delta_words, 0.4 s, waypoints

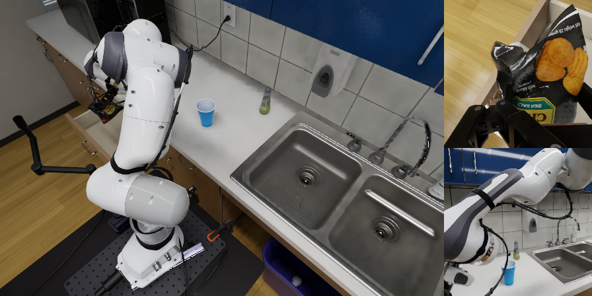R -532 826 899, -59 81 -2, 18 15 97, 71. Camera 1137, 0 79 62, 100 0 0

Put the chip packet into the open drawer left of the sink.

R left 14 down 74 near 4 tipnear 3 cw 2 tipright 7 close 1
